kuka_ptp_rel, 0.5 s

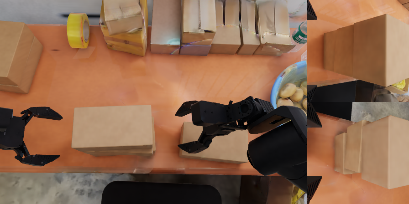R joints -17 -41 38 -140 12 61 77, 301 -26 110, -7 57 -82, 99 11 0, 88. L joints 42 56 31 -109 20 -2 -78, 264 318 99, 8 -74 -67, -99 -11 0, 108. Camera 153 44 801, 32 2 -95, 5 -100 0

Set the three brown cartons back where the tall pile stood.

R: PTP_REL {A1 -0.47, A2 -0.26, A3 -0.33, A4 -0.37, A5 -0.31, A6 0.54, A7 0.70}
R: GRIP(107.8)
L: PTP_REL {A1 0.37, A2 -0.05, A3 0.84, A4 -0.36, A5 0.31, A6 0.19, A7 -0.56}
